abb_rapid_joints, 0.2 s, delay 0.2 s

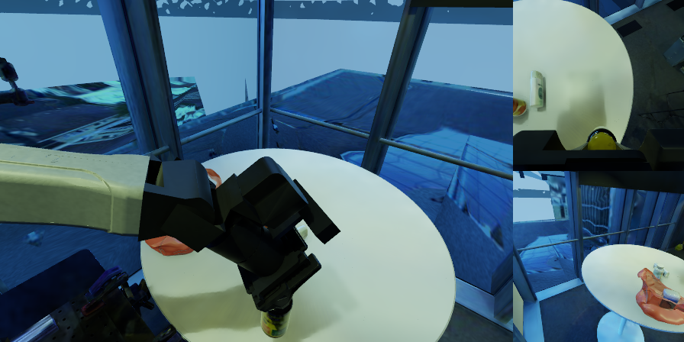R joints -35 99 83 -35 -4 -4, 359 -238 175, 55 -31 -77, -48 -87 0, 35. Camera 151 -358 553, 65 54 -54, 65 -76 4
MoveAbsJ [-34.6,98.5,83.0,-35.4,-3.6,-4.3], vmax, fine, tool0;
g_MoveTo 35.3;

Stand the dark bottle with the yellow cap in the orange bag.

MoveAbsJ [-24.2,91.6,88.6,-42.8,-2.8,-2.8], vmax, fine, tool0;
g_MoveTo 0.0;
